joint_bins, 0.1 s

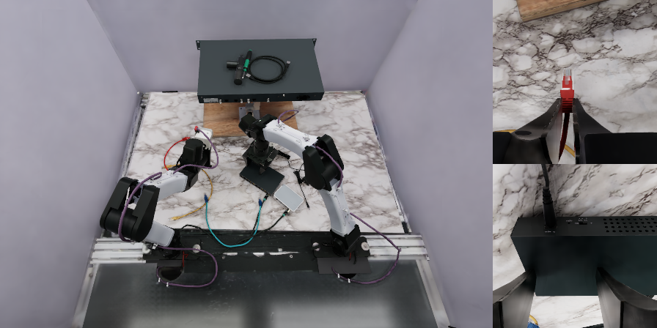R joints 40 129 107 -66 3 76, 319 -6 39, 4 -2 -100, -60 -80 -1, 59. L joints -20 83 32 21 -6 -4, 361 192 68, 83 -19 -52, -23 -97 0, 11. Camera -171 38 933, 49 -1 -87, -1 -100 0

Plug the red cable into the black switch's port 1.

128 128 128 128 128 128 171 124 122 126 125 129 128 0
